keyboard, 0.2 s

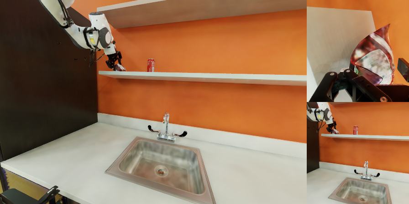R -300 -136 831, 3 61 79, 41 -73 55, 74. Camera 420, 1 16 99, 100 -5 0

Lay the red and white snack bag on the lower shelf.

> a1 r19 s25 x1
